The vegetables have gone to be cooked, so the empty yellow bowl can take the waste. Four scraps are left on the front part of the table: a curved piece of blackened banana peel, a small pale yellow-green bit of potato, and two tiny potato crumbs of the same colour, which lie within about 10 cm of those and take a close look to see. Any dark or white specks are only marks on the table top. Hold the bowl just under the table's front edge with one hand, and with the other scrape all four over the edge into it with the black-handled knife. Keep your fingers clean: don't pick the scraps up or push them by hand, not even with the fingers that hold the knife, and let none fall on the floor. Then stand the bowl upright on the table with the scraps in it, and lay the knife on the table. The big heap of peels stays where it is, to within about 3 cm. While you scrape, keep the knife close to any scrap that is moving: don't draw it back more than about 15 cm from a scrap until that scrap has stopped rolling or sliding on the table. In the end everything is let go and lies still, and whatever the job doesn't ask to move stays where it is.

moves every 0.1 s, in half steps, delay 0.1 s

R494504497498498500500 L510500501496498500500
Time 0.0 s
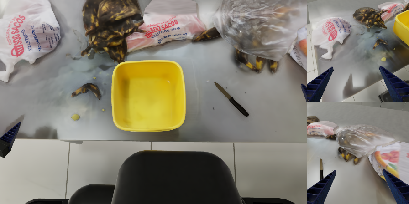C578 R601676305471557577593500536104e613647189 L395679283533558574591502458103e391638170

R487510495496496502500 L519502504492496501500
R475520490492492503489 L545504509484496502493
R467524487490490503489 L564506512478492500493
R454532485488488503484 L592508515470492501487
R446538481486486505489 L608510517462488502490
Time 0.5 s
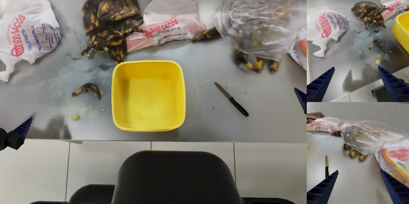C578 R595681303465560572591504541091e614646190 L405680285528568568594495465095e388627176

R435546476483482508480 L620510518458490504485
R429552473483480508484 L627510519456488502489e441442689
R427554471481478506477 L637510522452486503484e446482739
R427554471481478508484 L644508528452484503489e474508776
R435546476483482508482 L642502534454482503485e518520778
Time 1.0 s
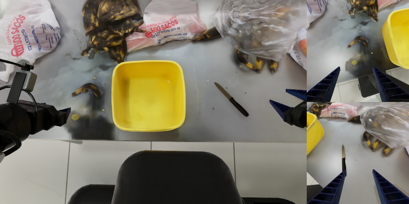C578 R580692297452567556584516553061e615644195 L429683289522587544597486480073e377610207

R444542480484484506488 L634500533456484502490e565514743
R452532483488486505487 L605498525468488499489
R460528484490488505492 L574500521476490500493
R473520491492492503493 L548502513482492500494
R481514496494496501500 L529500509490496499500e533480527
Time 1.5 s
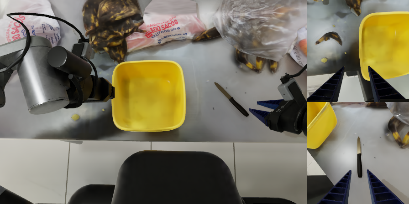C578 R565703292441571538574528562035e618642203 L460684295517598512599483500053e390614260

R492506499 L511500505e517476506
L501500506
hold
hold
hold
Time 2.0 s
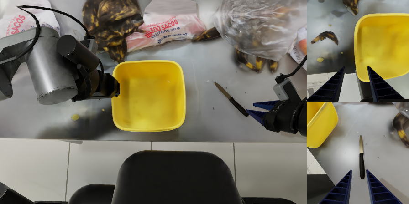C578 R563704291440571536573530562033e618641205 L462684296517598509599483502051e393611263

hold
R500508500 L504506502
R498516500 L506514501500498500500
R498526500 L508530503498496502489
R498534502500498500500 L510544503498496502489
R498536500500498500493 L510548503498498500488e509506513
R496534498500500500493 L506548499498500500493e507506511
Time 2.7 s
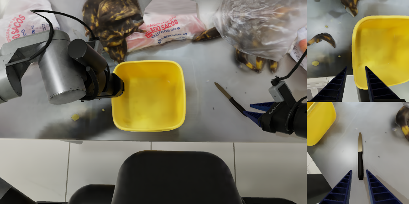C578 R563710291440571536572529563031e618642206 L465691297517598510598483504039e395613266

R496526498500500502493 L504542500500500500491
R496522498 L506540499500500500494
R498514498 L504528498498500500495
R498508498 L502516496
R500504500 L500508498500500500484
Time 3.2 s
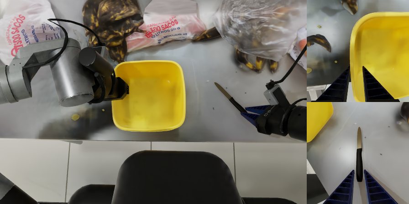C578 R562716291439571536572529563023e618645206 L466699298517598510598483504029e397615268

R500502500 L498506500500500502485
R500502500500500500477 L500504498500500500480
R500502500500502500477 L500504498500500500487
R500496500500502500488 L498498498
R500492498500500500489 L498492498
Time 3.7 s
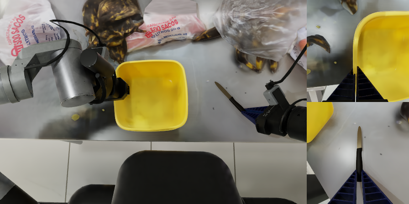C578 R562716291440571536572529563012e618645206 L467701298517598510598483504005e397616268

R500480500500500500489 L498478498
R500470498 L500466502
R500468498 L503462506
R500468498 L501462506
R500476500 L500472504
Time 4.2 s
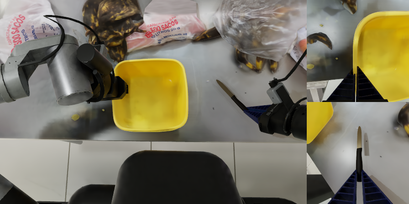C578 R562710291440571537572529563012e618643205 L466695297516598509599483504005e397614267

R500486500 L500482504
R500494498 L500490504
L500494504
L500496502
L500496502
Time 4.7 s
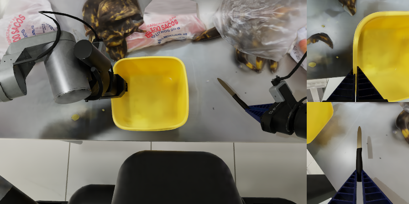C578 R562707291440571537572529563012e618642205 L466692297516598509598483504005e397612266

L500496502
L500496502
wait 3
R492500499 L492498497
R484500498500498498490 L483500494
R472498499502494498490 L460502484
R462496500504494498490 L441504474
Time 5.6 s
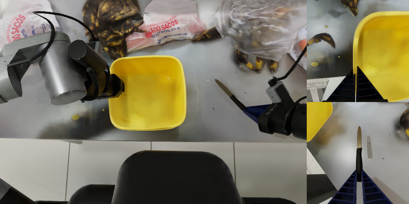C578 R559707290440571536572529563012e619640206 L463691297517598510598483504005e394612263

R450496499504492496490 L418504464498502500496
R437494496506490495490 L403504458
R425492496506488495490 L395506452
R417492492506486495490 L394508446498502500497
R413492493507486493490 L399506440
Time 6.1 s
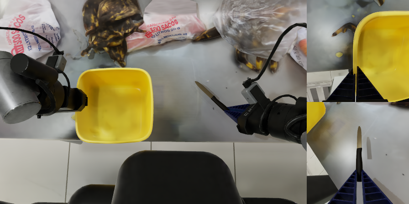C578 R544706290440573534568524569012e619635215 L440691288517598510598483502005e380613241

R411494491505486493490 L405506435498500500497
R409494491507484493490 L414506426
R397490494508482495490 L421506420498502500496
R399488494508484497490 L431506411
R405492496508486495490 L438506406
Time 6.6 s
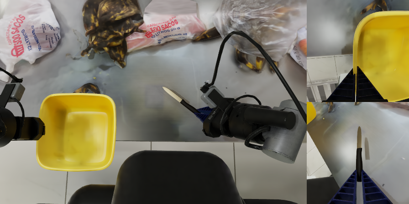C578 R521705288441575530561516578012e616645235 L416691270517598510599483499005e376614208

R407494493508484495490 L447504397496502500497
R407494493508484495490 L455504392
R409498493506486495490 L470520403
R409500495506486495490 L481534415498500498497e553534412
R409502495505486493490 L500560440
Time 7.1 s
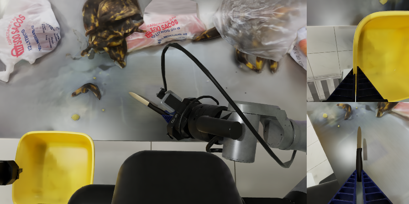C578 R497704286441576527552509585012e598664258 L403694244516598509599484498005e386620179

R411504495507486493490 L514582464
R411504495507486493490 L530600481
R411506493505486493490 L539612490
R411506497505488493490 L546616495
R413508497505488493490 L546616495
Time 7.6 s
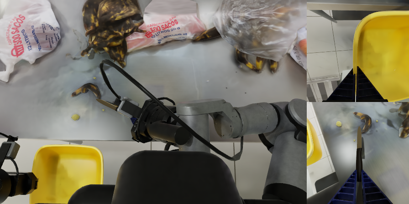C578 R476705285442578524542503591012e574670273 L405715239517598509599483498005e388625174

R427512497506490495490 L543596504
R441520498506492495490 L537576512
R460526500504494496490 L517544530
R472526501 L508518541
R486526501502498500490 L502506542
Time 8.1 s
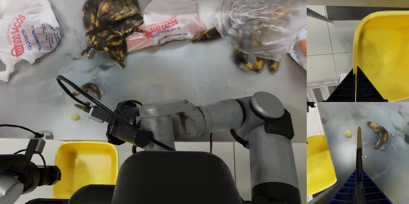C578 R458710284444579523534497594012e556671277 L413737244517598508599483498005e377633191

R492526497 L501502534
R498520498 L500502522
R498512500e502494504 L499502512
R498506500e501492506
hold
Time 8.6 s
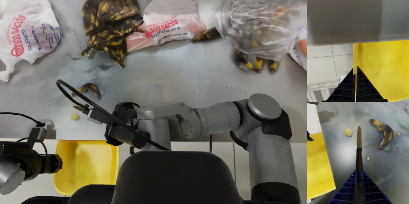C578 R457715284443579523534497594012e555672276 L413738251517598508599483498005e374634199

hold
hold
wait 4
R500500498
R498502496500498502490
R494504484500490504490
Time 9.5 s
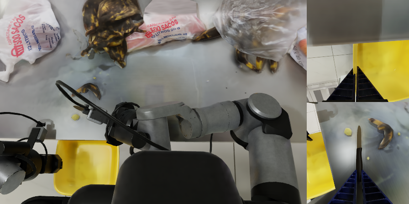C578 R457715284443579523533496594012e555672276 L413738251517598508598483498005e374634199

R491504475500484504490
R487502455500474502490
R484500439500464500490
R486498441500466500490
R489498451500472500490
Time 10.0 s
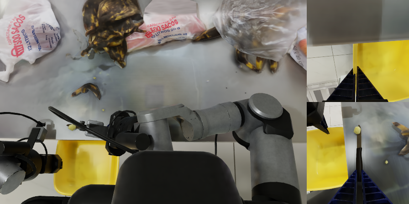C578 R454716275439578511514497599012e556672276 L413738251517598508598483498005e374634200

R492498465500480500490
R496498478500488500490
R497498490500494500490
R498496496
hold
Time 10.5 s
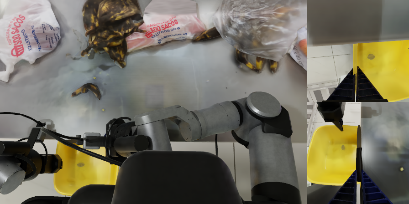C578 R453716267439579502498497600012e555671277 L413738251517598508598483498005e374634200

hold
hold
hold
hold
hold
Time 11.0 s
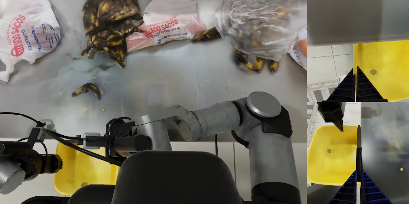C578 R452716267438579501498497600012e555670277 L413738251517598508598483498005e374634200

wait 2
R500492504
R503484508
R507472525
R510462539
R518472577502508500490
R527486606502514500490
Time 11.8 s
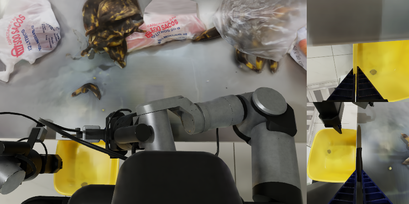C578 R454709272438579501498497600012e557667279 L413738251517598508598483498005e374634200

R530496622500516498490
R531498626500516498490
R533500629500518498490e512496501
R533500627500518498490e502498500
R529512606498516500490
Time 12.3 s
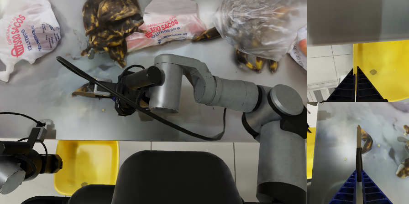C578 R461708304440579510510496599012e562663280 L413738251517598508598483498005e374634200

R525520588498512500490
R515534551498508498490
R506542519
R501534492500484498490
R500520484500470496490
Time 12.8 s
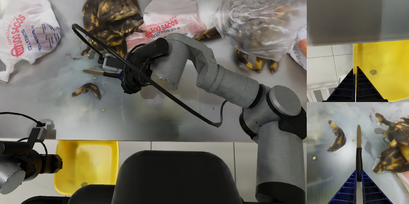C578 R465714318440579512514496599012e561664280 L413738251517598508598483498005e374634200

R500506476498464498490
R503502466498460498490
R510502457500470498490
R510502445500478498490
R514506436498490498490
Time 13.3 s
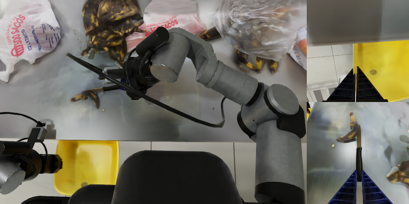C578 R465715308441580493483496598012e560663280 L413738251517598508598483498005e374634200

R513506434
R513504432500506500490
R511504433498510500490e528530477
R509504431498510498490e520530478
R507502433498510498490
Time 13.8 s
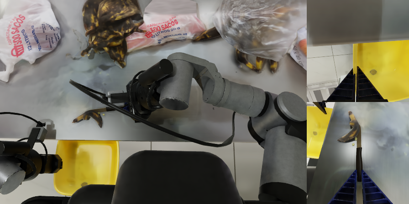C578 R468715292441581494487498599012e567668276 L413738251517598508598483498005e374634200

R507502431498510500490
R507504431496510500490
R505504431496510498490
R503504433498510498490
R500502438498508500490
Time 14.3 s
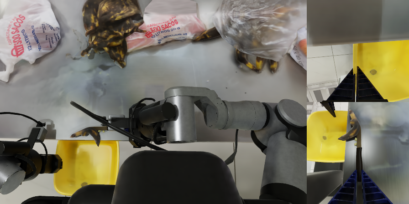C578 R469715275441581499498500600012e570673272 L413738251517598508598483498005e374634200

R500502444498508500490
R502502462
R501504474498502500490e493518489
R501504490e495514490
R502502496
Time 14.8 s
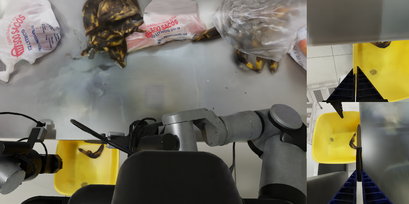C578 R469716265441581501504501600012e568677270 L413738251517598508598483498005e374634199

hold
hold
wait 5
R504496504 L501500494
R509492507 L501500488
R516486514 L501500474
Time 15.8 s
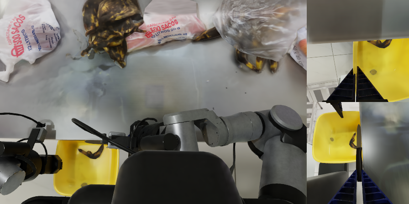C578 R470715265441581501504502600012e569677270 L413738250517598508599483498005e374634198

R522482520 L500498462
R529478527498500500490 L499488450
R535476529496502502490 L495478446
R546478542494506503490 L484442459
R557484544490506503490 L473410477500500496496
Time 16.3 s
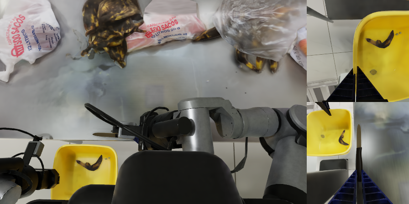C578 R478710271441580499504504600012e577673269 L412734239518598507598482497005e380631185

R533492533494506503490 L475442494
R507498511 L486486499
hold
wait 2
R502500502 L492494499
R509500505498500502490 L484486500500500502496
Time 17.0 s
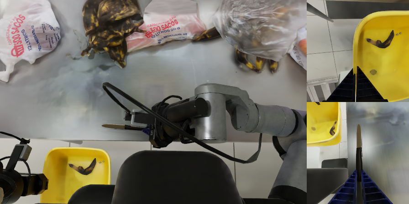C578 R484709276440580498507508599012e584670267 L409725238519598508598481497005e385625178

R517502512496502502490 L466470501
R522502516494504501490 L454454499500500504496
R528502521492506501490 L446430500501498506496
R531502525492506503490 L452410499
R542506534490506505490 L463404514
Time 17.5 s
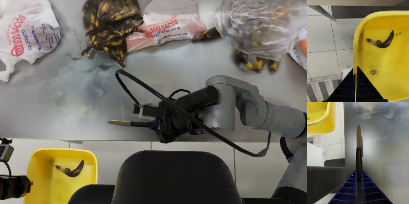C578 R489709279438578495508513599012e589669264 L401712237518598507598482497005e389622174

R550506537488506505490 L474406525
R550510537488508503490 L487430552
R542510534490508503490 L496454577
R535512529490508503490 L504480600
R530512523492506503490 L508496618
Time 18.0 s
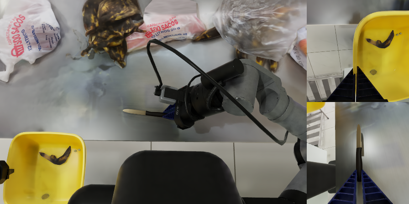C578 R500711287435575491512522597012e596668258 L397694249517598507599483498005e385617183

R518516514 L511502626
R507518505 L509502626
R502516500 L509504626
R502514500 L511504626
R500510502 L509508606
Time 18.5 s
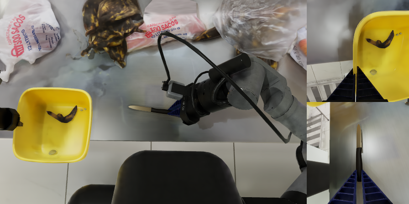C578 R503715289434574490514525596012e597669256 L400695281517598507599483497005e375614215

R500508502 L507512588
R500504500 L503520552
L501524526
L497520506
L498514502
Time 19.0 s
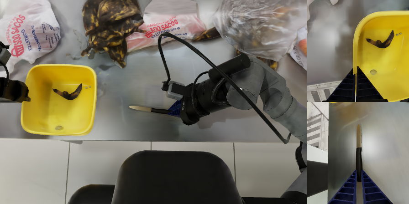C578 R504716289434574490514525596012e597670256 L402699297517598508599483497005e376615232

L498508500
hold
hold
hold
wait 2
R500500500500500500523 L500500500500500502531
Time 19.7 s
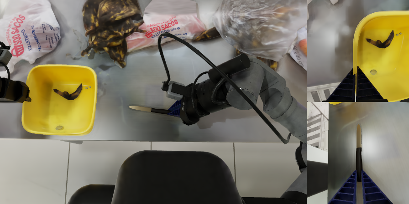C578 R504716289434574490514525596012e597670256 L402700297517598508599483497005e376615233

R500498500500500500523 L500498500500500502530
R502492502500500500516 L502492500500502500521
R504486502 L500486500
R512472503 L494470501
R519458504 L492456499
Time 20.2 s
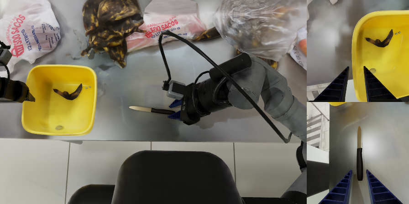C578 R504714289434574490514525596033e597668256 L401699296517598507599484496034e376615233

R523444508 L488442499
R527436507 L488434497
R525442508 L488440499
R521452506 L490448501
R513466505 L492464501
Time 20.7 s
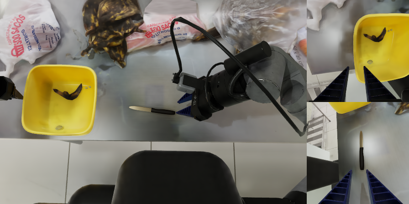C578 R510701290434574490514525596033e601662257 L399685295517598507599484496034e376613230

R508478503 L494476501
R504490502 L496488498
R502496502 L496494500
hold
hold
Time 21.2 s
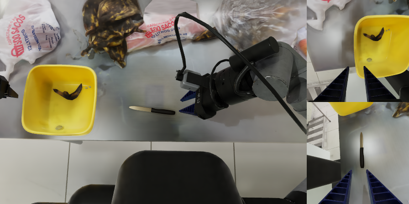C578 R511697291434574490514525596033e602660257 L399681295517598508599484496034e376613229

hold
hold
hold
hold
hold
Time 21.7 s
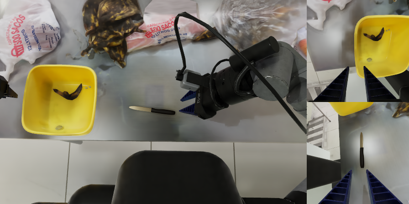C578 R512697291434574490514525596033e602659257 L398681295517598508599484496034e376613229

hold
hold
hold
hold
hold
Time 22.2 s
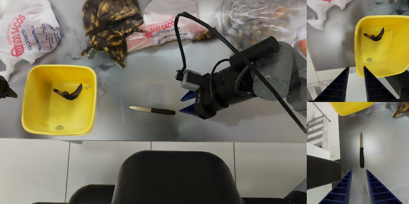C578 R512697291434574490514525596033e602659257 L398681295516598508599484497034e376613229

done
